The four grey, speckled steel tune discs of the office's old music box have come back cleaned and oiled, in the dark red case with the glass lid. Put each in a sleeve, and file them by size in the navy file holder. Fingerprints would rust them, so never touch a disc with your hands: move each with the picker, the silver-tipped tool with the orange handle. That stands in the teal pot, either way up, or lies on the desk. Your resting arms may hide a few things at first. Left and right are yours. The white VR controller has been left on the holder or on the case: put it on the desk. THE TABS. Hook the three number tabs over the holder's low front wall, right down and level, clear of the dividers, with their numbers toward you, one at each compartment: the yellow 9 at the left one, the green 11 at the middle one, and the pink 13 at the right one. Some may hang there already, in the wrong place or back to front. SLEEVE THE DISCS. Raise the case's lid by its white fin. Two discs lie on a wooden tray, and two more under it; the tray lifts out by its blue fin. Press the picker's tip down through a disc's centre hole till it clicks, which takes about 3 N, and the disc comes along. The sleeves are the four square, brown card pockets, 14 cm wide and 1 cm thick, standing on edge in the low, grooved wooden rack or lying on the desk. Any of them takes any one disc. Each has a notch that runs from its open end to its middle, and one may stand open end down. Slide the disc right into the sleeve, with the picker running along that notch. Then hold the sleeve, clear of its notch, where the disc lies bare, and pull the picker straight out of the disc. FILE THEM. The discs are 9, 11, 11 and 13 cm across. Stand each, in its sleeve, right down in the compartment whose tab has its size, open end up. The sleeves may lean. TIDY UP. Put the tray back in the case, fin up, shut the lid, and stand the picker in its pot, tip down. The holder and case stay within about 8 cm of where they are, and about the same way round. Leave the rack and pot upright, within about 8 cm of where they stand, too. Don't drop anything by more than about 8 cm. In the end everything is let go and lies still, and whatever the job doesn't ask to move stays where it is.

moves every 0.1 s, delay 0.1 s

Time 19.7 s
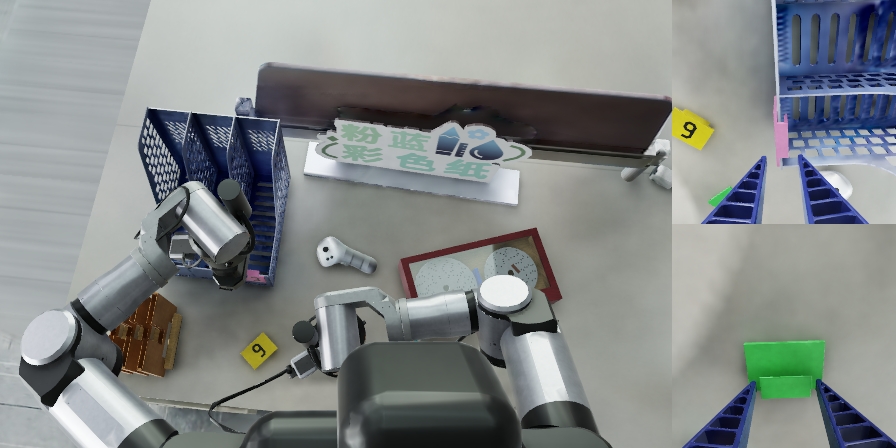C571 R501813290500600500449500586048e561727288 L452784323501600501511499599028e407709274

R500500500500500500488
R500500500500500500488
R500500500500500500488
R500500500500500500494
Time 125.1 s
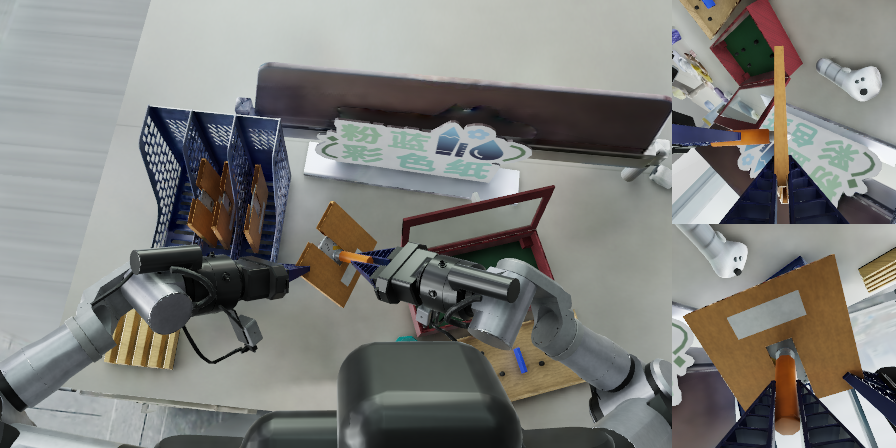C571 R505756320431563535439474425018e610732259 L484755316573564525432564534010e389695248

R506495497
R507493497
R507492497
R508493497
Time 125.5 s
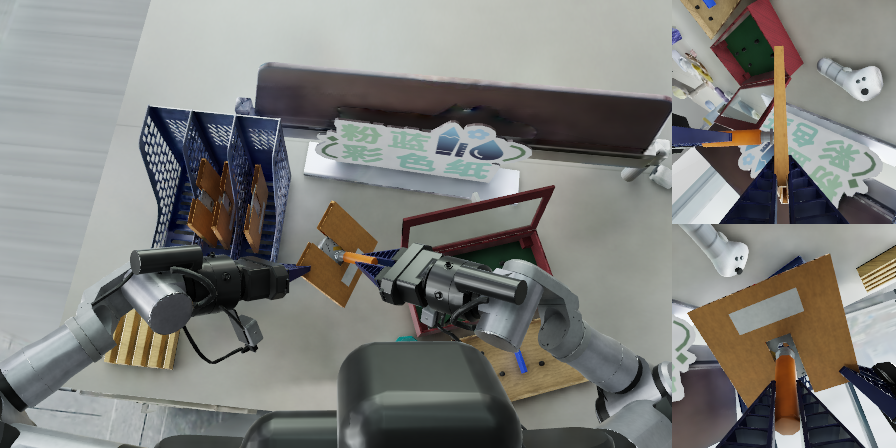C571 R507754319431563535439474425018e612730258 L485755316573564525432565534010e389695248

R507495497
R505496498
R502498499
hold
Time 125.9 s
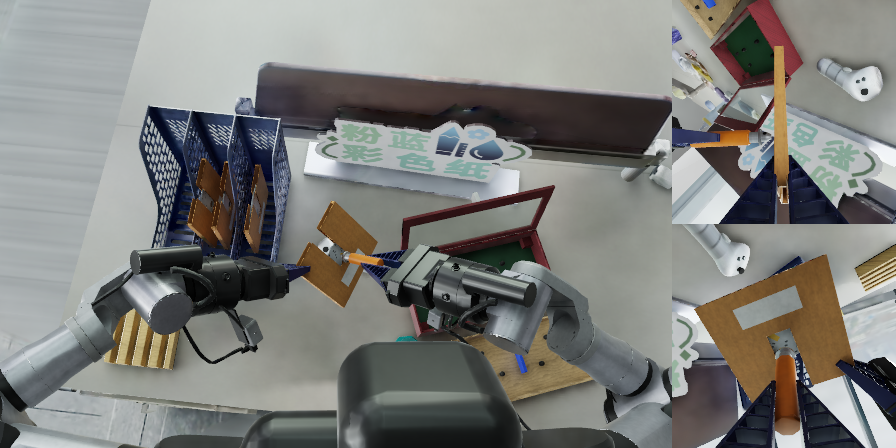C571 R509752318431563535439474425018e614728257 L485755316573564525432565534010e389695248

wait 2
R508495495500500499490 L487495496496500505491
R516491491501499497490 L475490493492500510491
R519504485506489486490 L458481493491498517491
R519519479511480476490 L445478492489496521491
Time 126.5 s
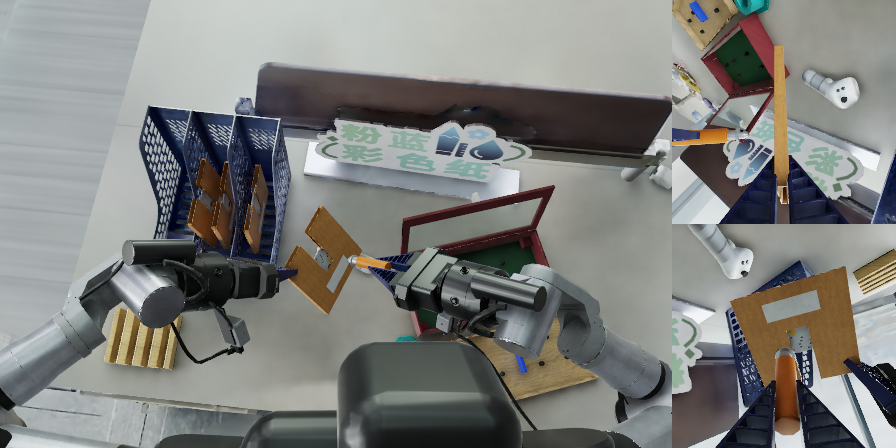C571 R513751315433567534440479423018e617725257 L476753313565574519424559528010e389687247

R517524477511476474490 L439478495492494523491
R516525476509475475490e494487523 L437481498495492522491
R516525477507474475490e489491524 L436487499498491522491
R515525476505473476490 L436490501500491521491
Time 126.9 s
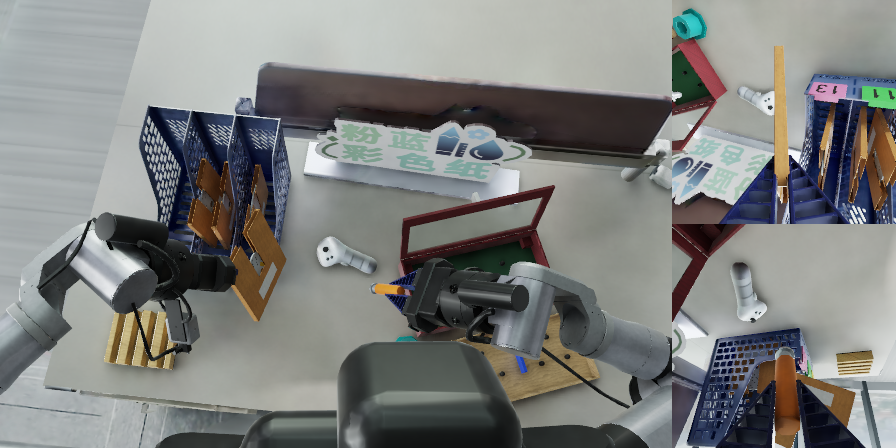C571 R521761306452585524468508406018e618717265 L450746312535592516407533514010e390669243

R516525478503472477490 L435497500503491520491
R517526477501472477490 L434502501505491519491
R517525478500471479490 L441511505508495515491
R517525477498470480490 L448516513512499511491
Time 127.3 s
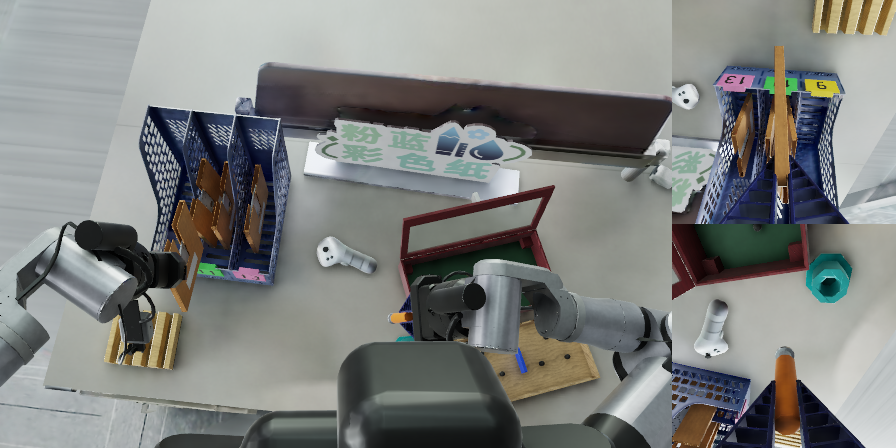C571 R527771296476596511513515402018e611714276 L423745314506596526400506503010e394655237

R516529480496472481490 L467520529513504505491
R514532481495474483490 L485520544513508499491
R509527489497486490490 L496523549512507497491
R504520497499497497490 L496525546511505498491
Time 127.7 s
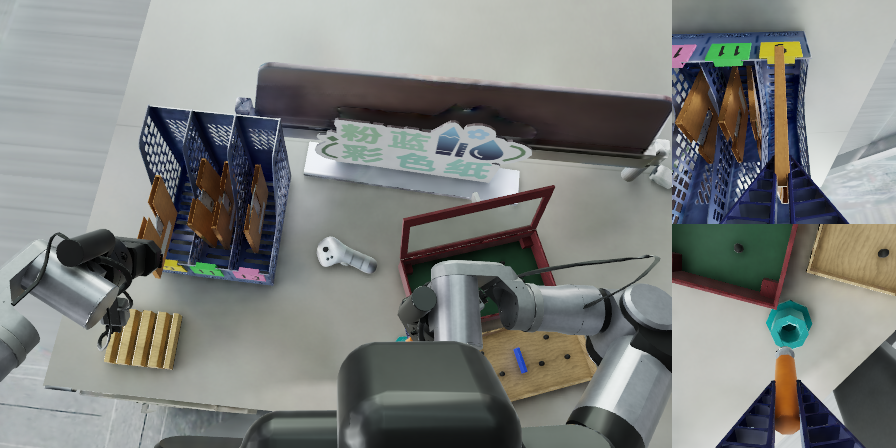C571 R533782288497600501551502414018e602715283 L412753329504590543401499511010e393660239

R501510500e501494503 L501532535508502498491
R501504499e501489506 L501537527505499498491
R502501501 L505540523503498498491
R502501500 L504540524504498499491
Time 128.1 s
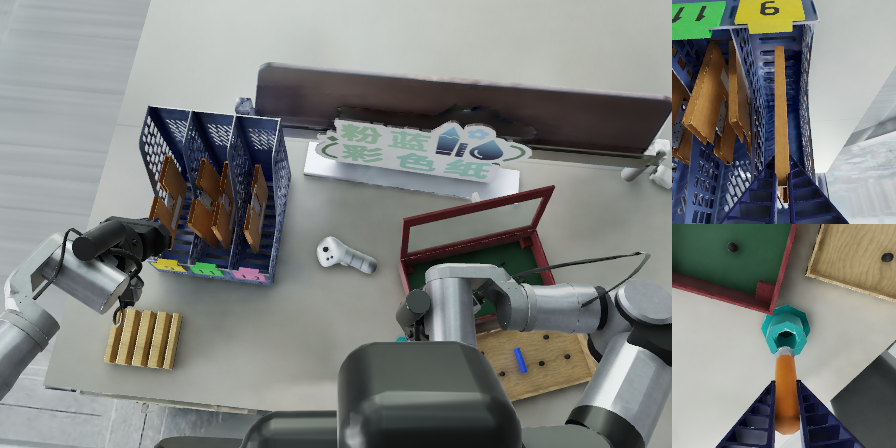C571 R533786287498600500552501415018e602714284 L412767342506585552401500513010e388683244

L504534517503499499491
L503527511
L502516507
Re500492504 L502510504
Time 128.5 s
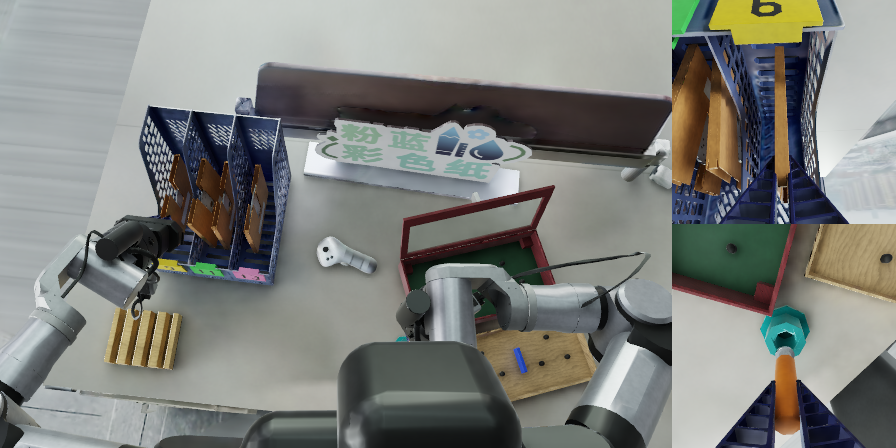C571 R533786287499600500552501415018e602714285 L413780348506584554401500511010e390699247

Re500492504 L502504502
L502501501
L502499502
L502499501
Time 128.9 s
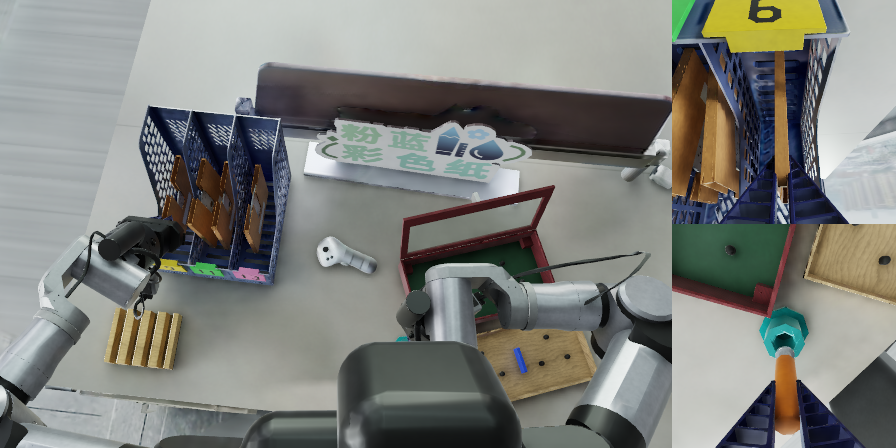C571 R533786287499600500552500415018e602712285 L412782348506584554401500511010e390701248

L502499501
L503499501
L502499501
L502500501
hold
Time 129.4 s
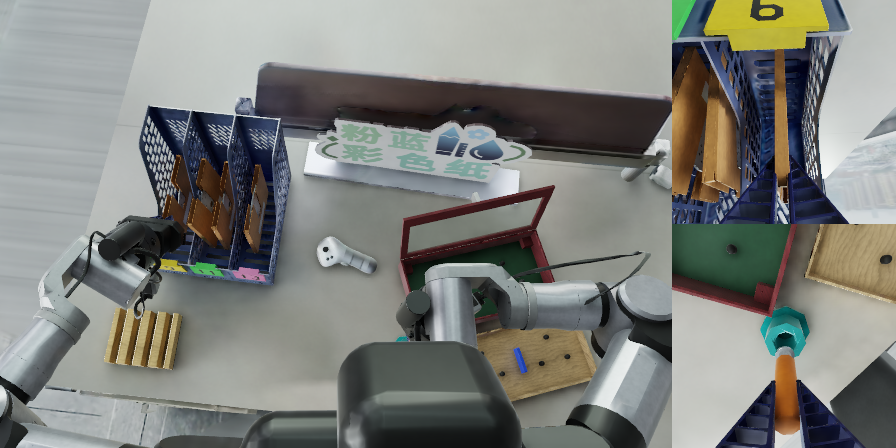C571 R533786287499600500552501415018e602712285 L413781349506584554401500511010e390701248

hold
hold
hold
L500500500500500500514
L500500500500500500513
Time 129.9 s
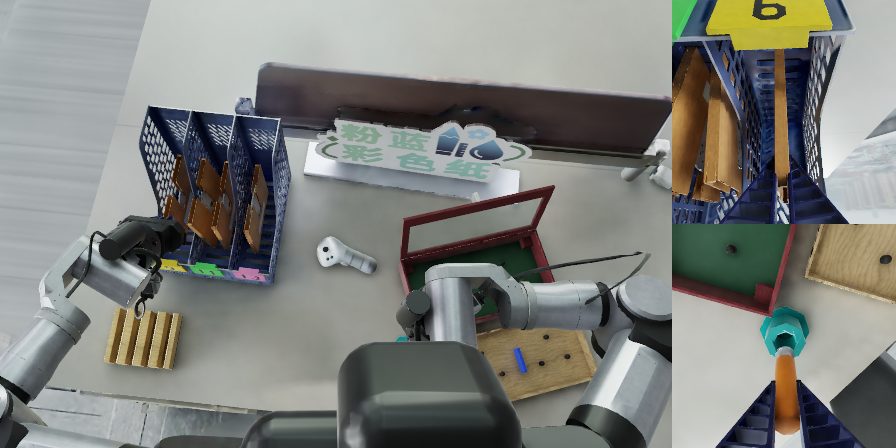C571 R533786287499600500552500415018e602712285 L413781349506584555401500511011e390701248

L500500500500500500510
hold
hold
hold
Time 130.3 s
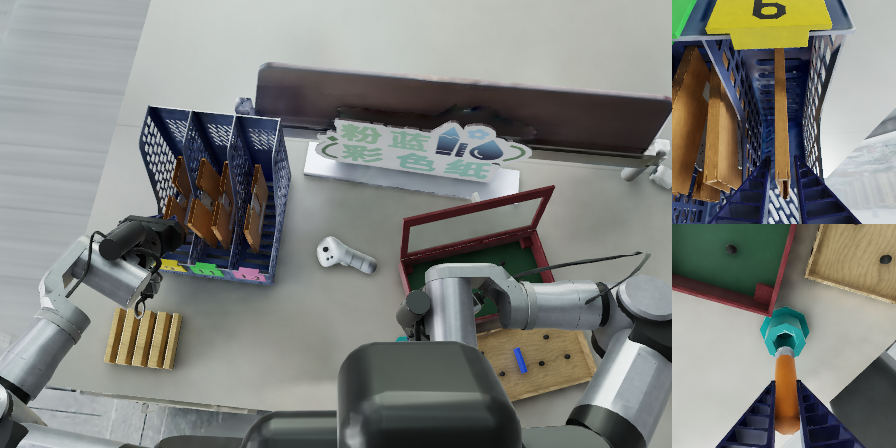C571 R533786287499600500552500415018e602712285 L413781349506584555401500511021e390701248

hold
hold
hold
hold
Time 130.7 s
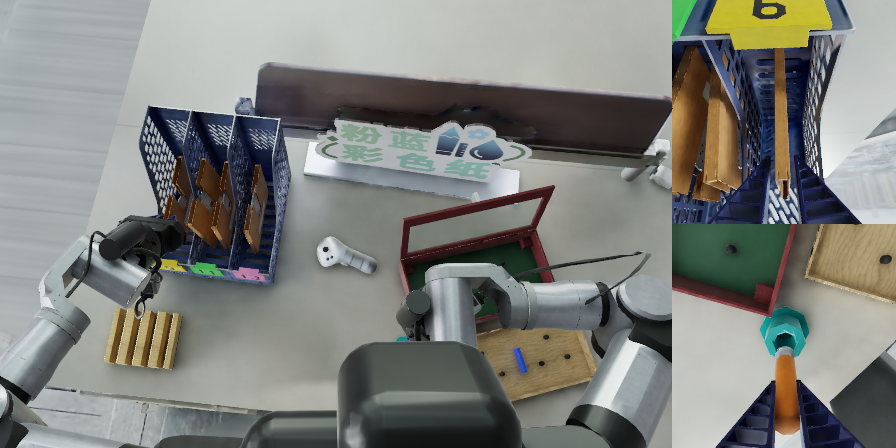C571 R533786287499600500552500415018e602712285 L413781349506584555401500511021e390701248

R500502500
R500504500
R501505499
R500506499
R500506499
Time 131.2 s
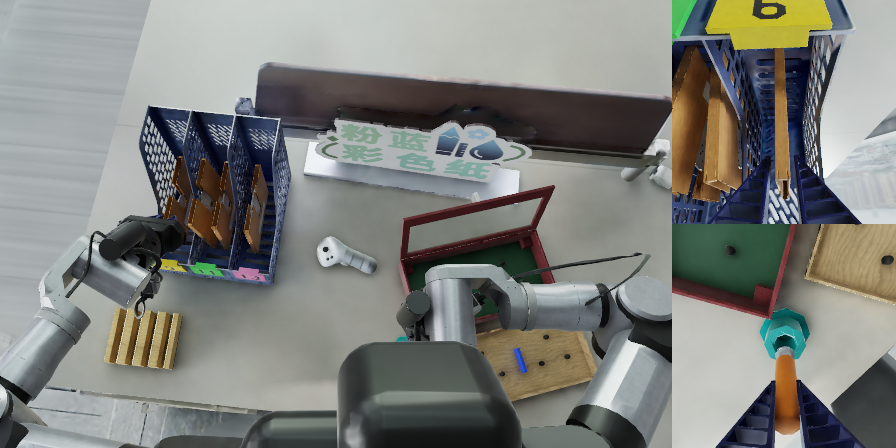C571 R534788287499600500552501414018e602712285 L413781349506584555401500511021e390701248

R500506499
R499507499
R499507499
R499506499
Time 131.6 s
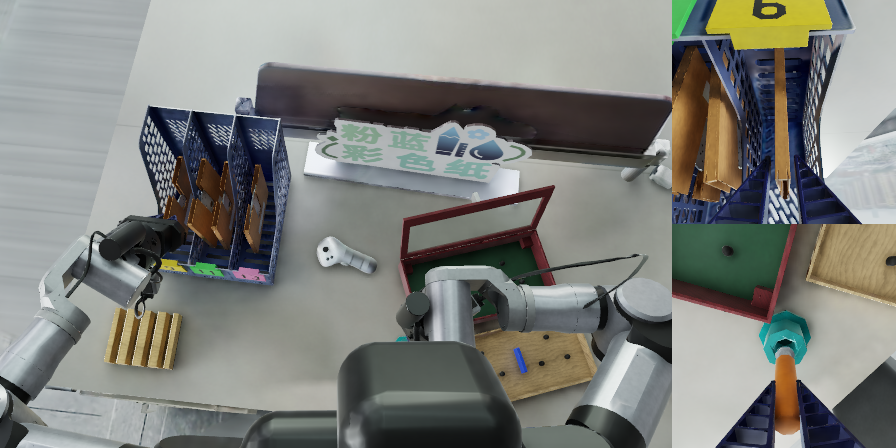C571 R534790288499600500552501414018e602713284 L413781349506584555401500511021e390701248

R500506499
R499506499
R499507499
R499507499
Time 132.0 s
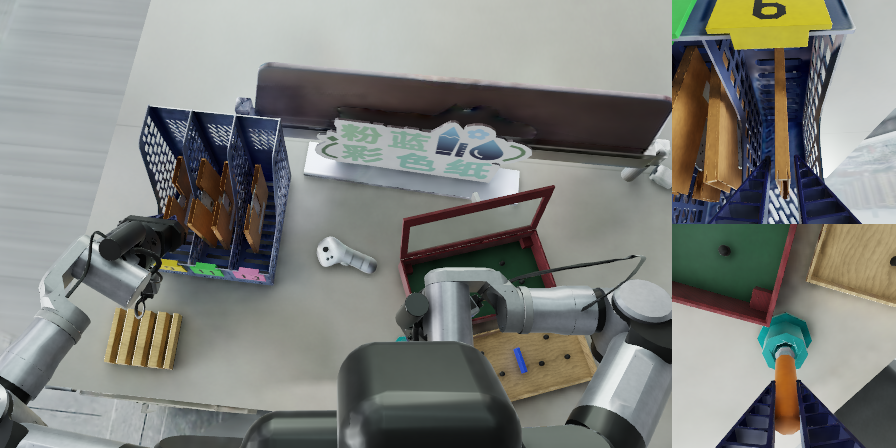C571 R534792288499600500552501414018e602715284 L413781349506584555401500511021e390701248

R500506499
R499506499
R499506499
R500506499
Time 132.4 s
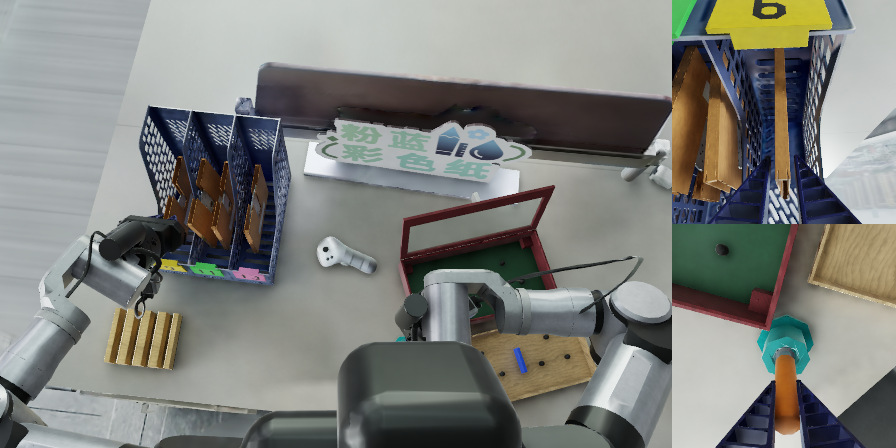C571 R534795288499600500552501414018e602716283 L413781349506584555401500511021e390701248

R500506499
R499507499
R499507499
R499506499
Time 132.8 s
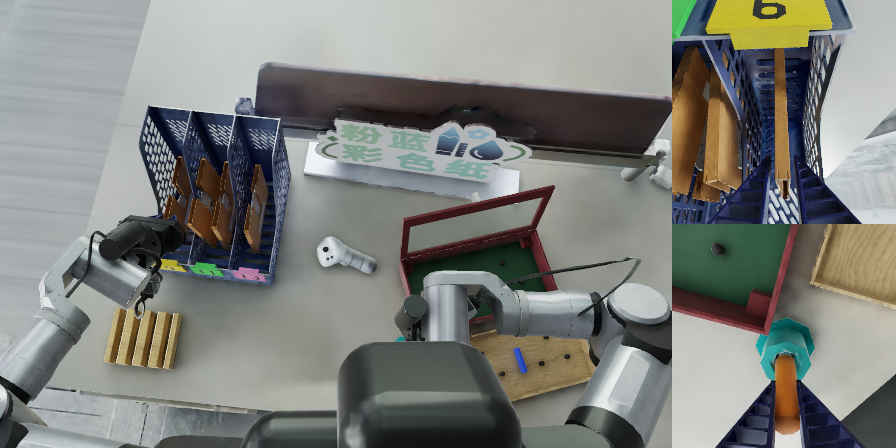C571 R534797288499600500552501414018e602717283 L413781349506584555401500511021e390701248

R499505499
R499503499
hold
hold
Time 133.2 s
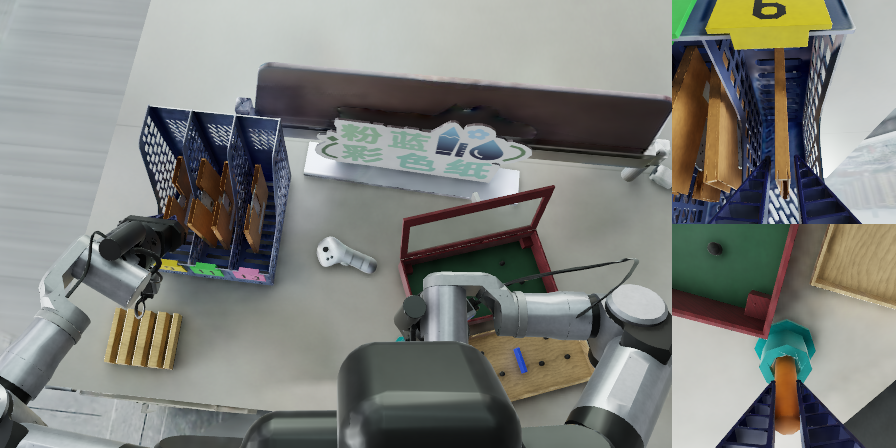C571 R534799288499600500552500414018e602717283 L413781349506584555401500511021e390701248

hold
R499500499500499500519
R500500499500500500519
R500499500500500500515
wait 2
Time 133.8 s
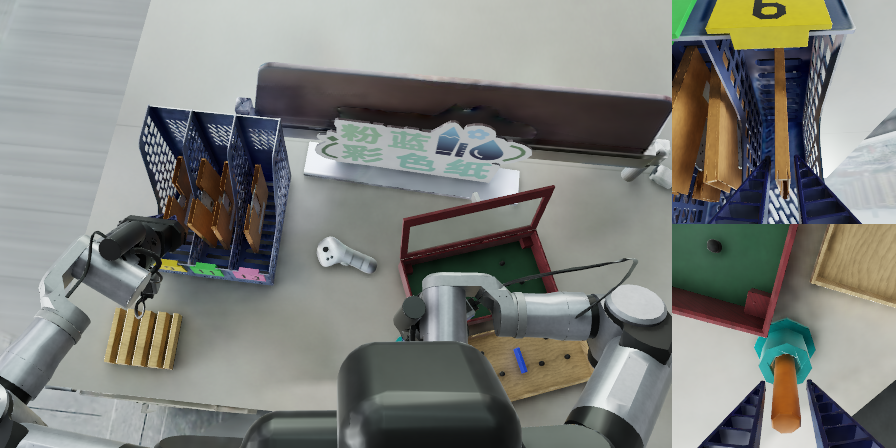C571 R533799287499600500552500415035e601717283 L413781349506584555401500511021e390701248

hold
R500490500 L499492495
R500480500 L499485490
R500466502 L497472483
R500456503500502500500 L497466477
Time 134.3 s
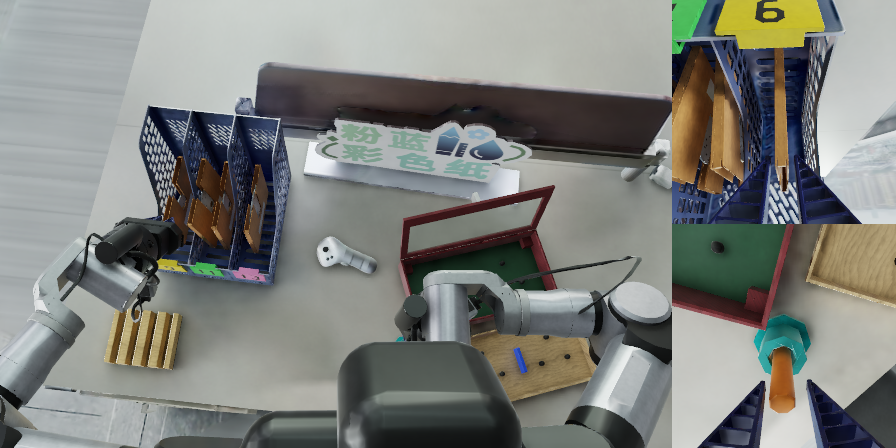C571 R534793287499600499552499415035e602715283 L413777346506584554401500511021e389694245

R511468509501517500500 L486467467
R523483514502530501500 L477472458
R532497509500535500500 L470477452
R531503506500536500500 L469479450
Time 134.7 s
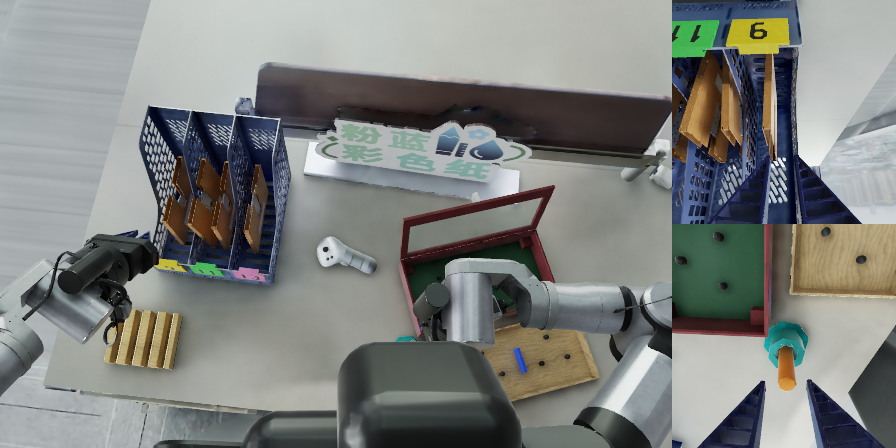C571 R541782290499600500524500403035e609709281 L405763333507582556401501511021e390667240

R534509503499536500500 L473486457
R535511500498535499500 L479489468e520472503
R538512497498536499500e525500467 L490494484e508489499
R538513495499536499500e524499464 L496498495
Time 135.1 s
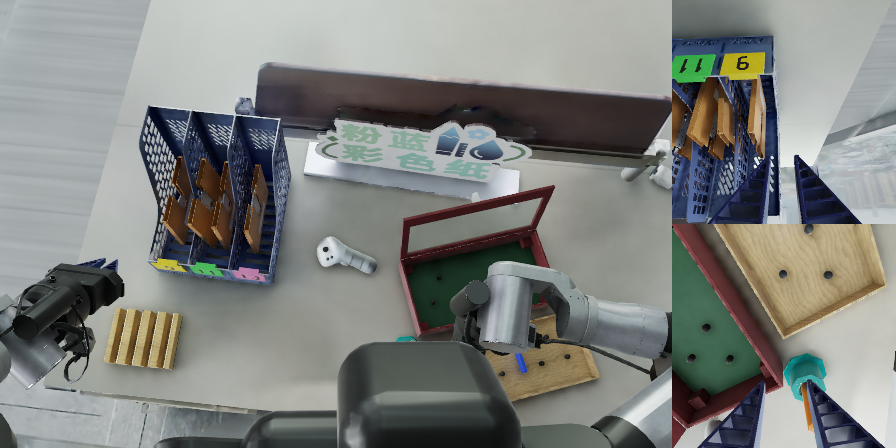C571 R555786291500600499471499404035e620705270 L396757318507584555401500512021e402645243

R541514492499536499500
R542514491499536499500
R545513490499536499500
R547511489500535499500
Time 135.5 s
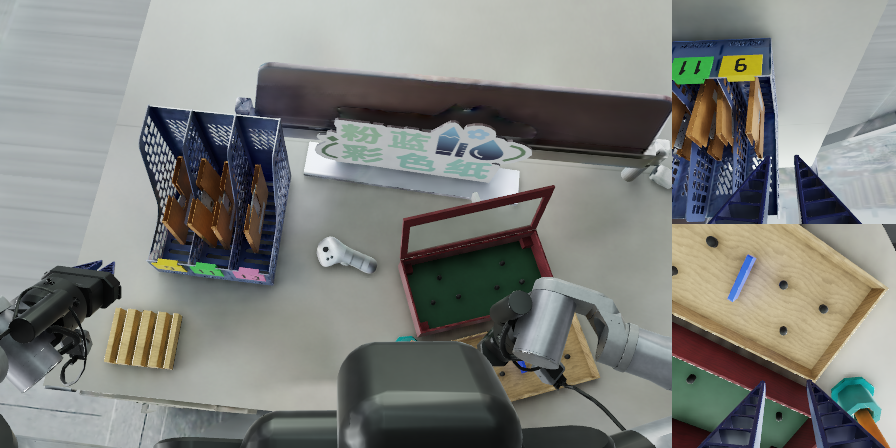C571 R572791287500600498426498433035e629701255 L395757318507584555401500512021e402644243

R548513488501534499500
R547515487501533500500e510472471
R529517491500519500500e505494481
R512519496500506499500
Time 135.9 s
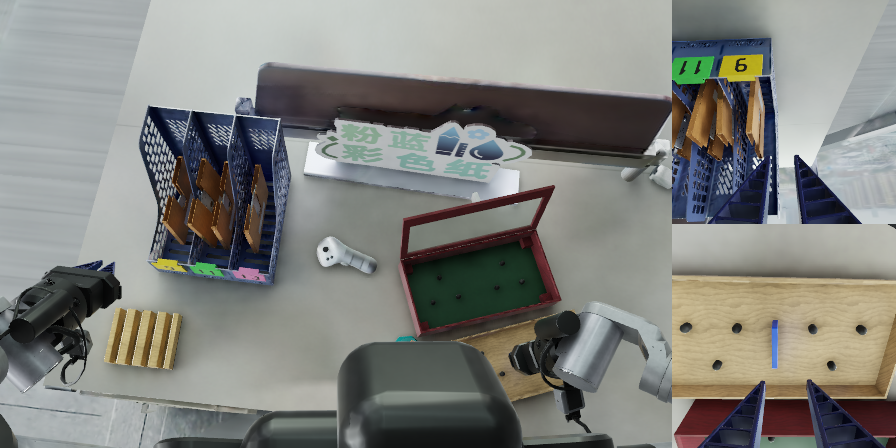C571 R589797282499600499404499472035e634690244 L395757318507584555401500512021e402644243

R500512500
R501504498
hold
hold
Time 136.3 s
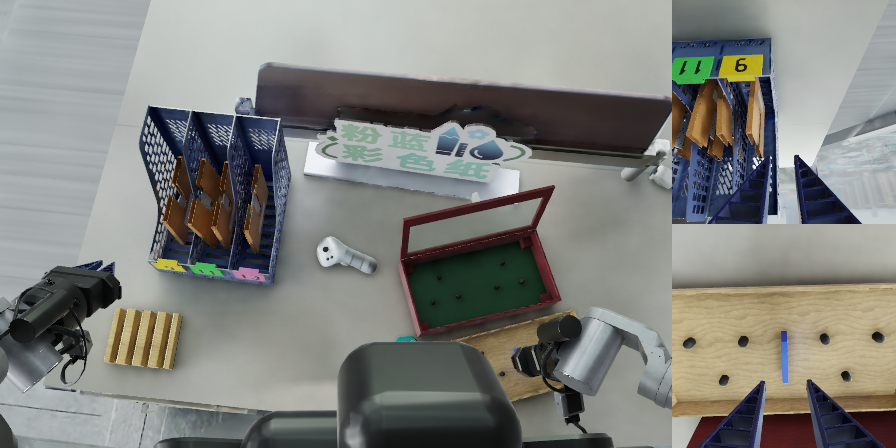C571 R591800282500600499403500475035e634693242 L395757318507584555401500512021e402644243

R500510500500500500486
R500519500500500500486
R500521498499500500492
R501518499
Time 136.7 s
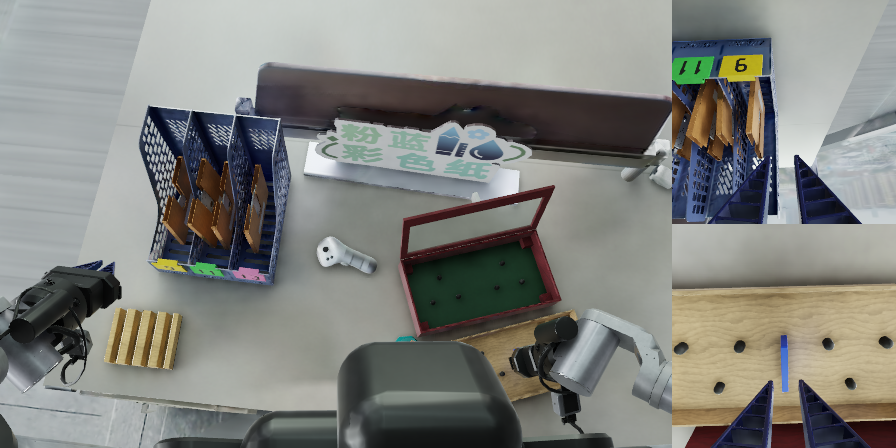C571 R590805282500600500403500475022e633697241 L395757318507584555401500512021e402644243

R501517500
R501517499
R500510499
R500504499
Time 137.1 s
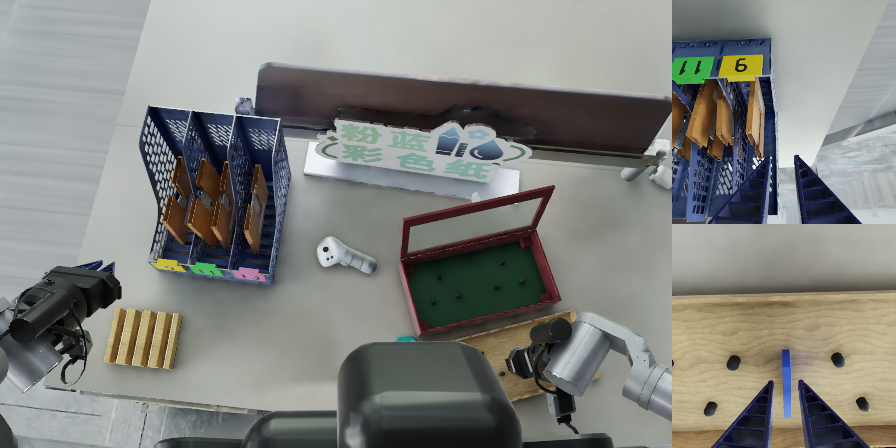C571 R591811282500600499403500475022e632703241 L395757318507584555401500512021e402644243

hold
hold
R500501500500500500478
R500501500500500500478
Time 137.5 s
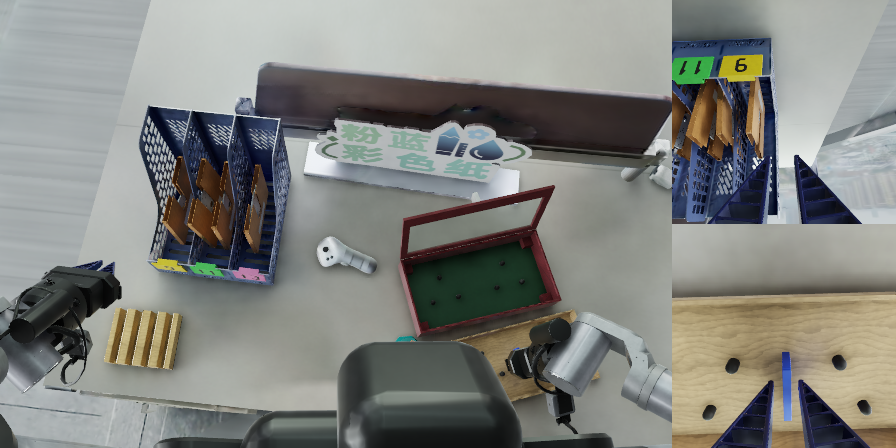C571 R591812282500600499403500475016e632703241 L395757318507584555401500512021e402644243

R500500500500500500491
R500500500500500500495
R500500500500500500495
R500500500500500500495
R500493500
R500486500
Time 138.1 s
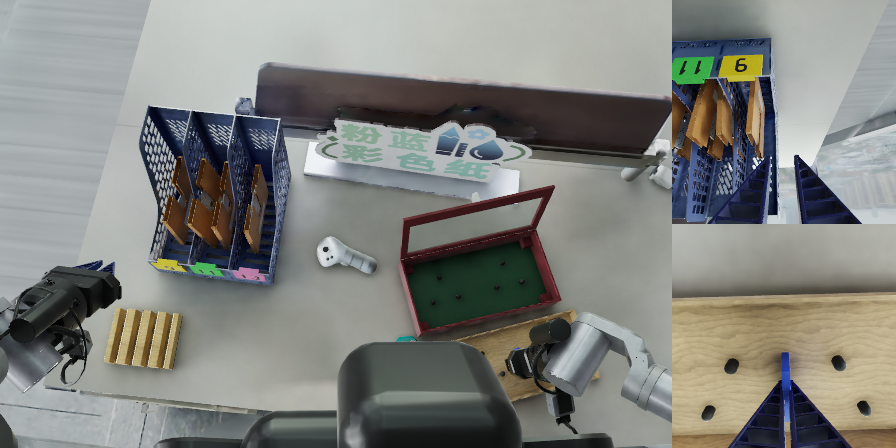C571 R591812282500600499403500475006e632702241 L395757318507584555401500512021e402644243

R500475501
R499467501
R497464505
R495464509
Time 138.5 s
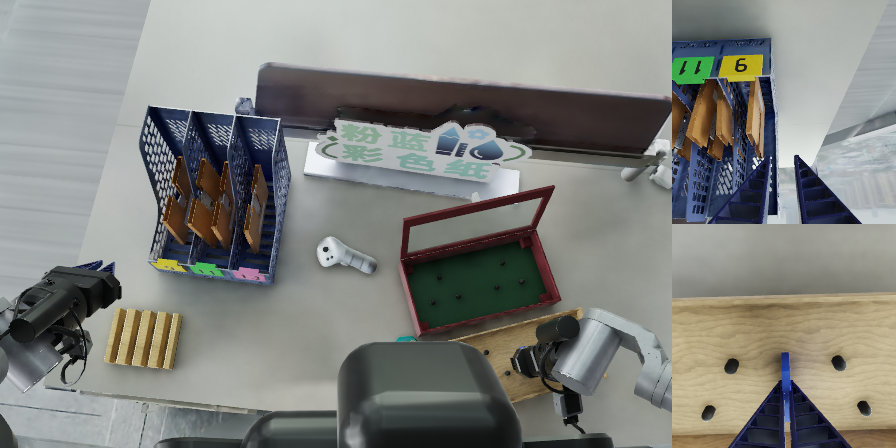C571 R591801281500600498403499475006e633695242 L395757318507584555401500512021e402644243

R484477530
R475490548502500500495
R468496557e480555530
R471497555e474549534
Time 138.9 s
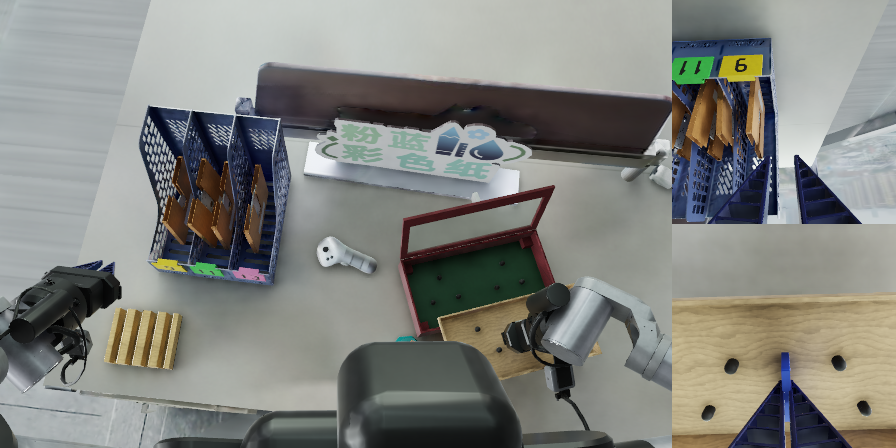C571 R584794294500600499403500475006e631699250 L395757318507584555401500512021e402644243

R470497555501502501495
R472496554
R479503540
R486507529
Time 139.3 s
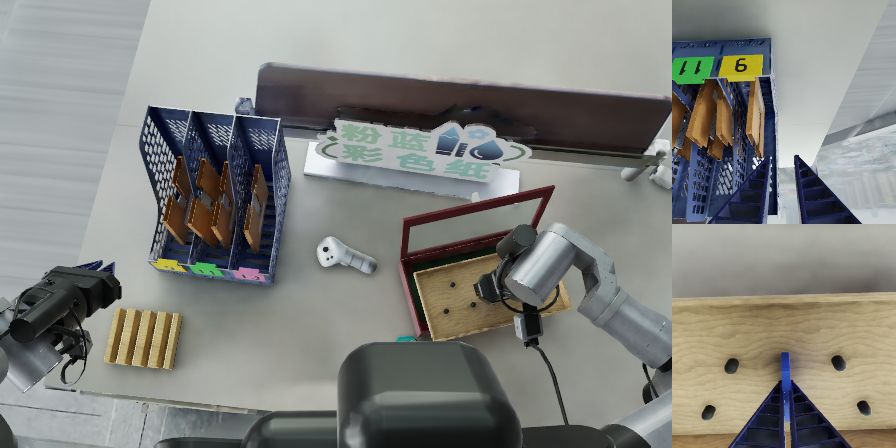C571 R573793316499600500403499476006e620714264 L395757318507584555401500512021e402644243

R495510514
R498508507
R500505501
hold
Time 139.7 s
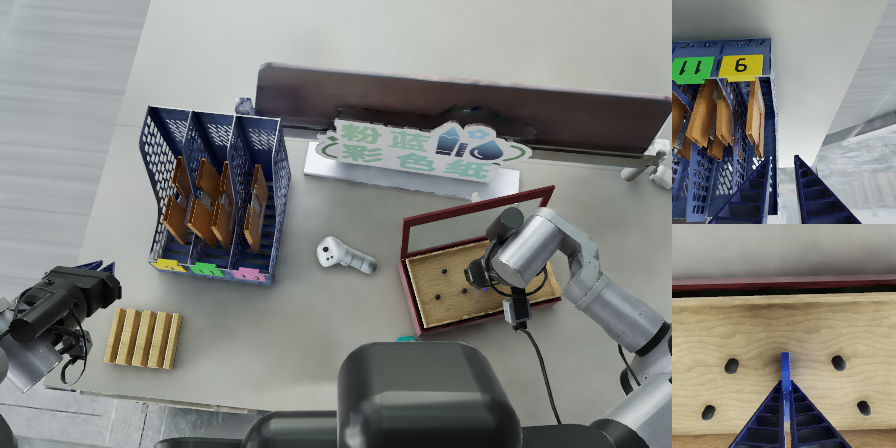C571 R571797321500600500403500476006e616717269 L395757318507584555401500512021e402644243

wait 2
R499501501
R499503501
R499507501
R500510500
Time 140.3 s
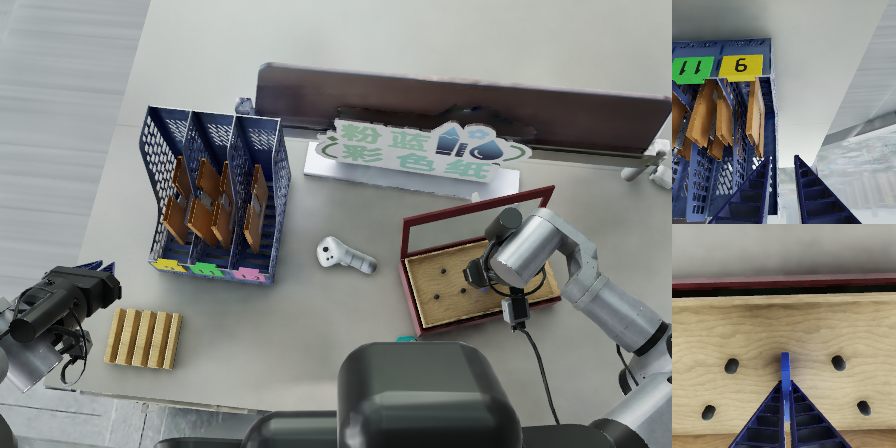C571 R571798322500600500403500476006e615718269 L395757318507584555401500512021e402644243

R501511499
R501512499
R500512499
R500512499
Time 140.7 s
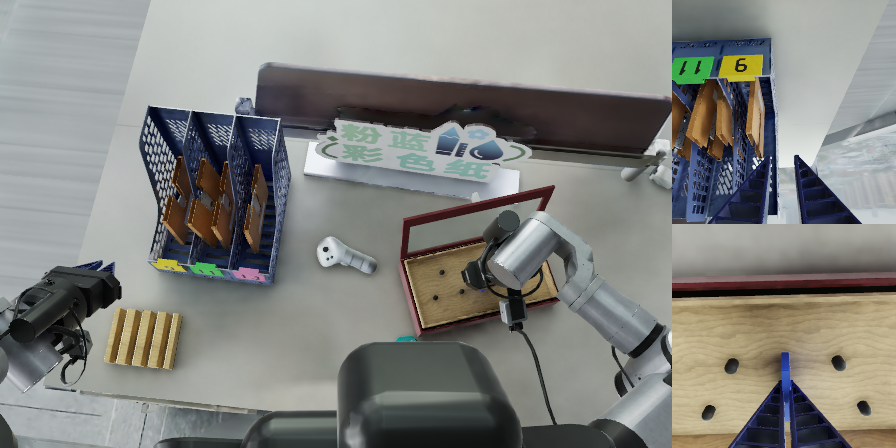C571 R571802322500600500403500476006e614719269 L395757318507584555401500512021e402644243

R500509499
R501507499
R501504499
R501502499
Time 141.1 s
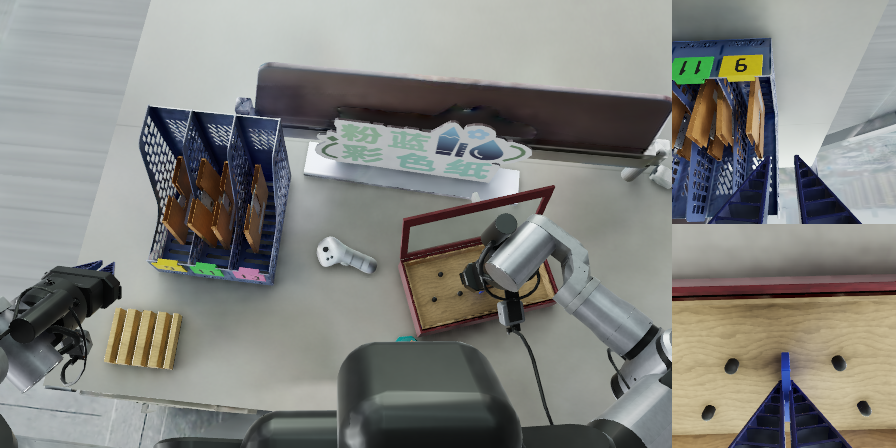C571 R571805322499600500403499476006e613721268 L395757318507584555401500512021e402644243

hold
hold
R500500500500501500521
R500500500500501500521
R500500500500500500515
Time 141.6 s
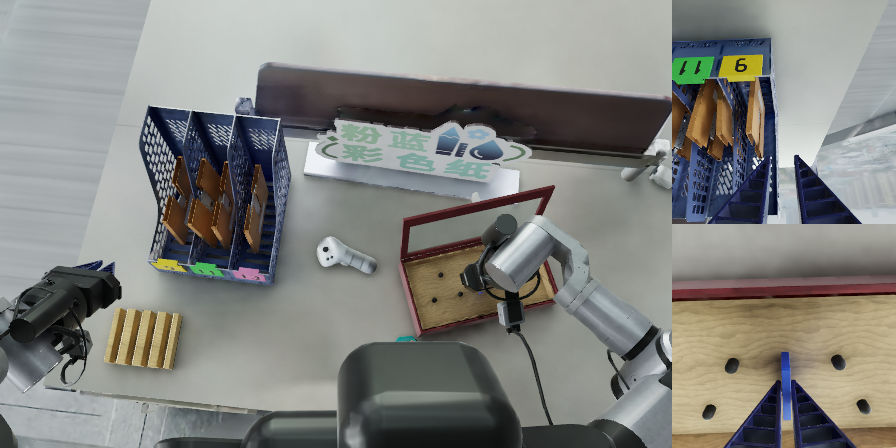C571 R571805322500600500403500477017e613721268 L395757318507584555401500512021e402644243

hold
hold
hold
R500491500
R500482500
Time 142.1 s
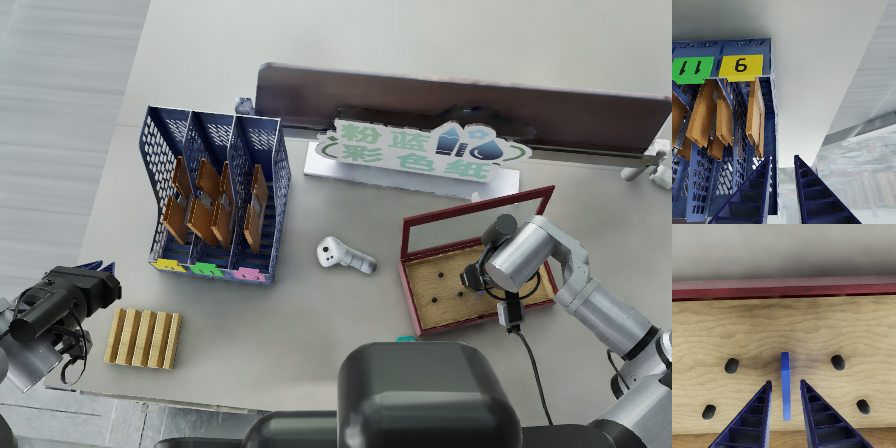C571 R571805321500600499403500477025e614720268 L395757318507584555401500512021e402644243

R498465505
R497454507
R494445516502499501500
R492443521502499501500
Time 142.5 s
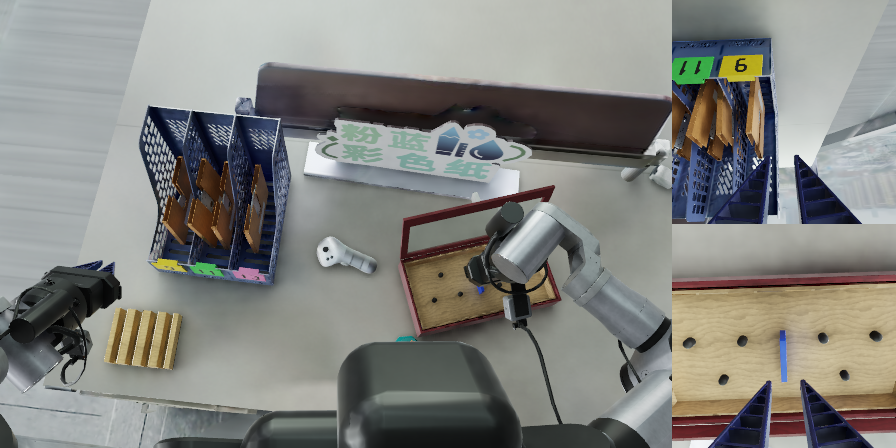C571 R570791322499600499403499477025e615715271 L395757318507584555401500512021e402644243

R489443528504499501500
R489445531505499501500
R488449536506500501500
R488451540506501501500
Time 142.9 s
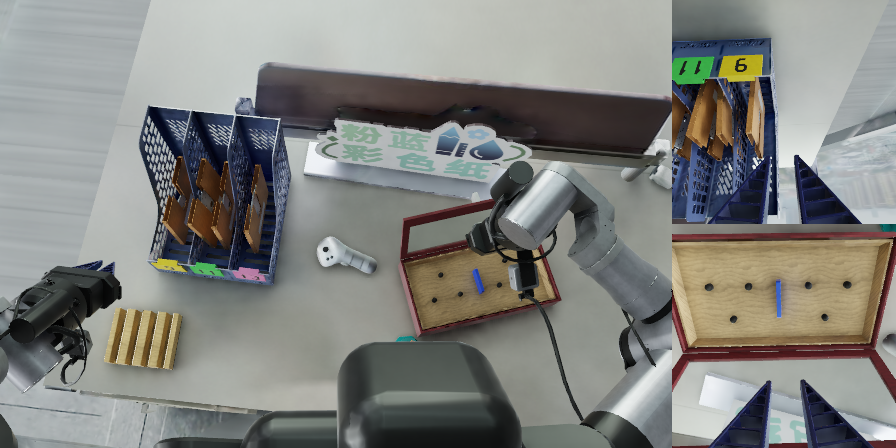C571 R566769333499600503403500476025e612707279 L395757318507584555401500512021e402644243

R490465542504501501500e481473523
R492477543503501501500e479475522
R498496530
R498507518
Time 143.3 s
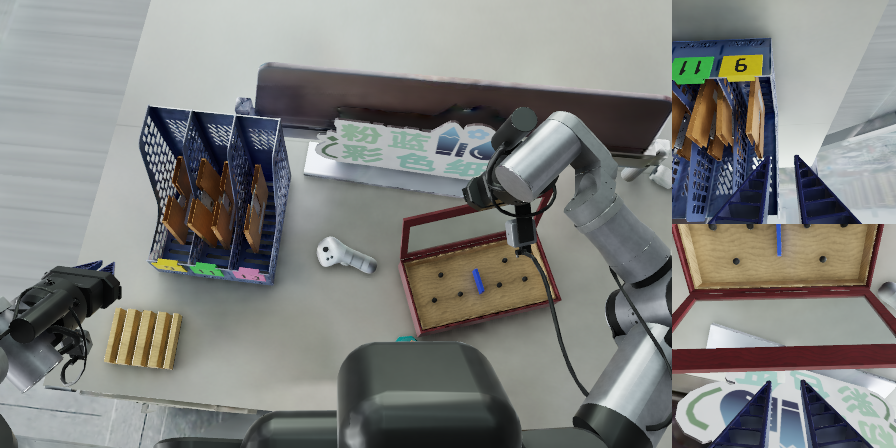C571 R563757349498600509403500476025e605698288 L395757318507584555401500512021e402644243

R500508507
R500502502
hold
hold
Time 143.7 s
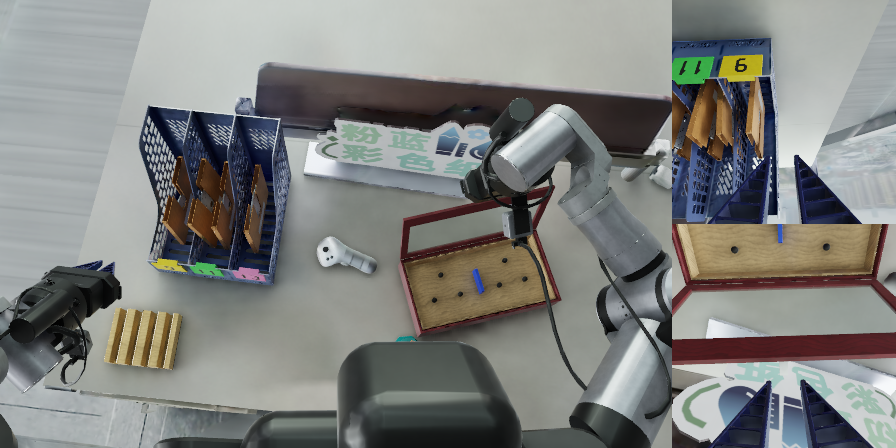C571 R563759352498600509403500477025e603699290 L395757318507584555401500512021e402644243

R500510503500500500494
R499520505500500499494
R500525501
R500522500
R501513499
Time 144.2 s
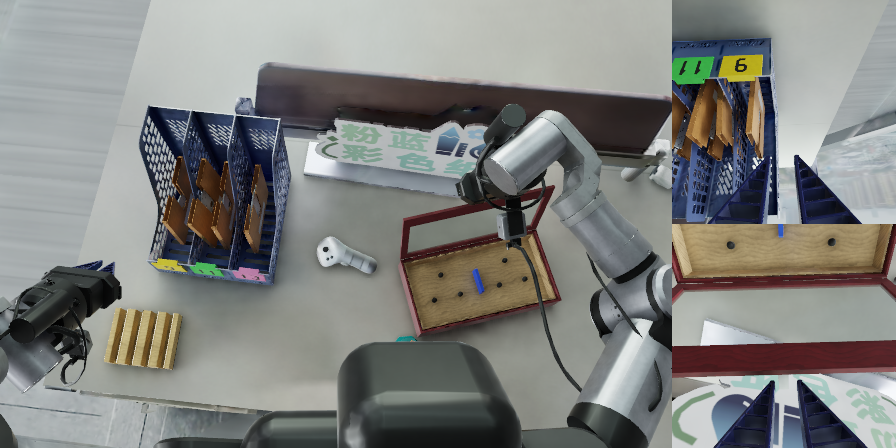C571 R563766354498600509403501477020e602701290 L395757318507584555401500512021e402644243

R500505499
hold
hold
R500500500500500500480
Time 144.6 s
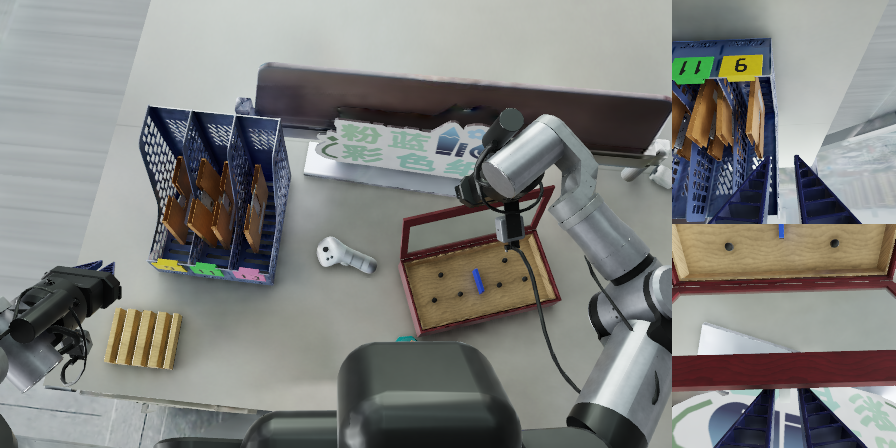C571 R563768354499600509403501477020e602703289 L395757318507584555401500512021e402644243

R500500500500500500480
R500500500500500500492
R499500500500500501493
R499500500500500501493
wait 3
R502498492501500500509
R504495484
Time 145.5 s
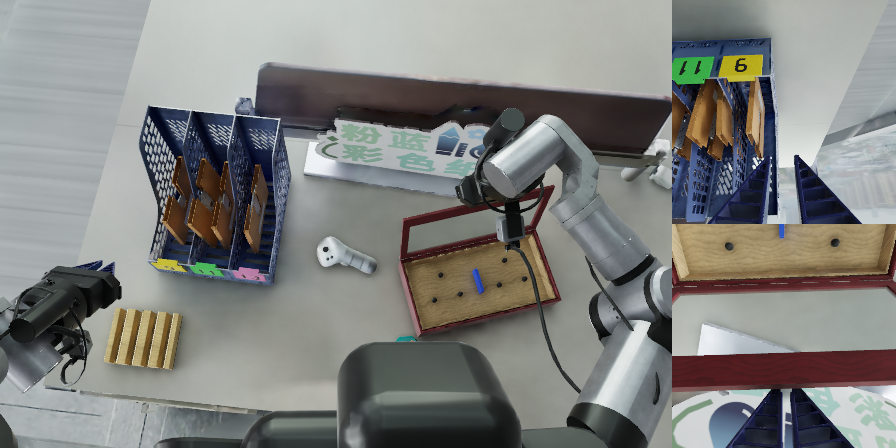C571 R563768353498600509403500477008e603703288 L395757318507584555401500512021e402644243

R507494472501499500500
R509493465503499501500
R510497461503499501500
R510500461503499501500
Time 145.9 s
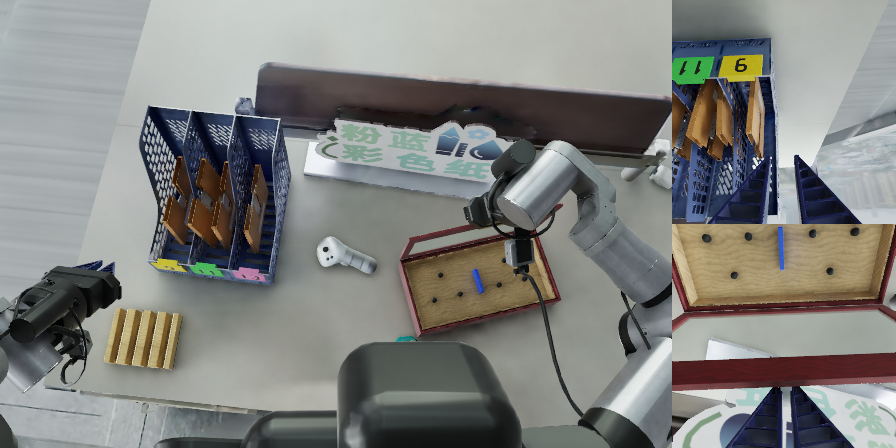C571 R566766342497599512402500478008e612702281 L395757318507584555401500512021e402644243

R510506462503499500500
R510510462503499500500
R510515464503499501500
R509518465503499501500
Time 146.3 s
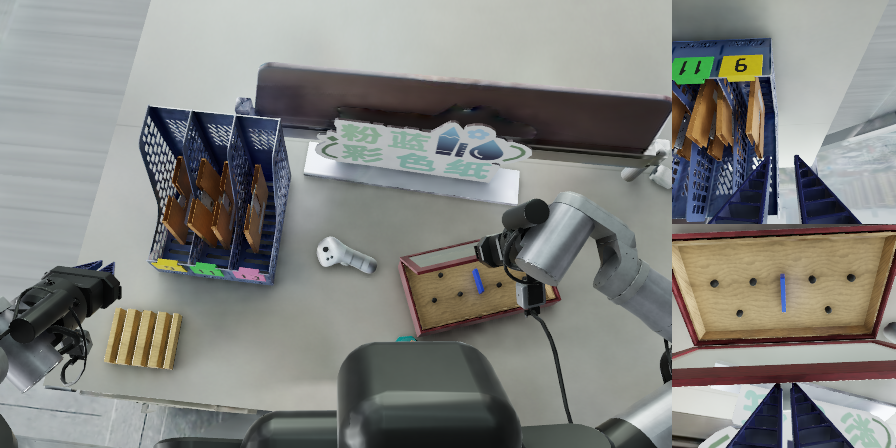C571 R570769326496599516403500478008e623701268 L395757318507584555401500512021e402644243

R509523467503499500500
R508527469502499500500
R507531472502500500500
R507534474502500500500e506517472
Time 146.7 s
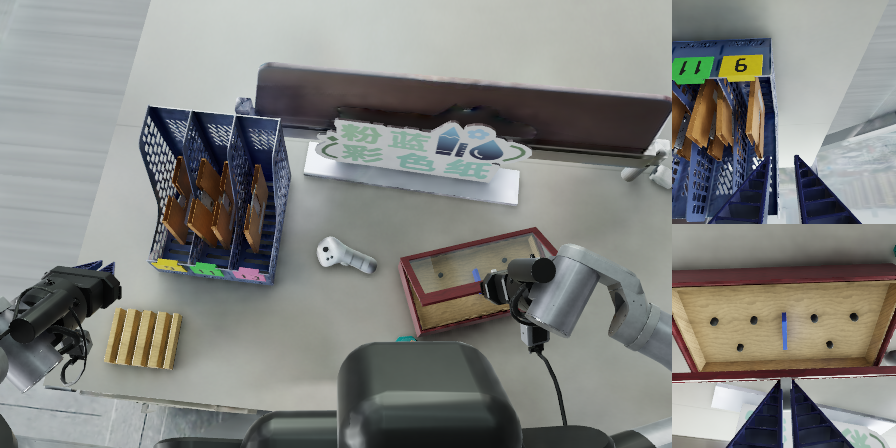C571 R572778315495598521403500477008e629700256 L395757318507584555401500512021e402644243

R505535479502499501500e503524472
R504534484
R502527490501501501500
R501523493
